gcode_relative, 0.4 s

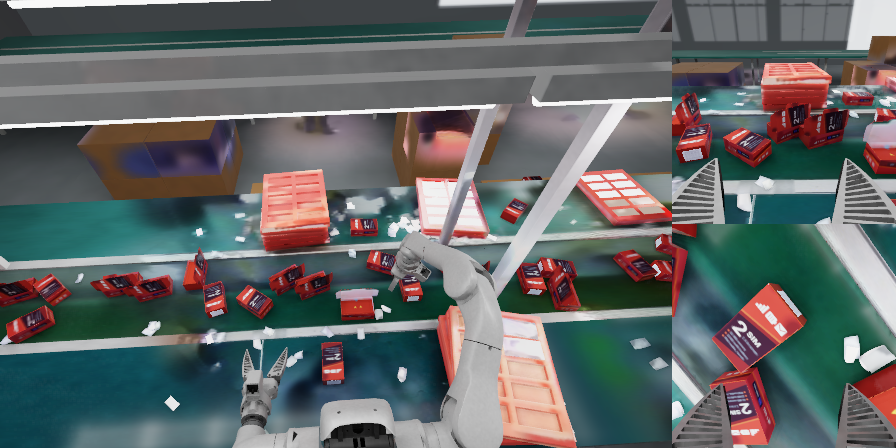R 667 -260 141, 29 -1 -96, -76 61 -23, 117. L 343 256 231, 93 -1 -36, -1 -100 0, 119. Camera -107 34 1324, 68 -3 -73, -6 -100 -2

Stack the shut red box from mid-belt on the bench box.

T1 G91 G1 X5.2 Y-34.4 Z-20.6 A4.6 B-2.9 C-14.9 S118.3
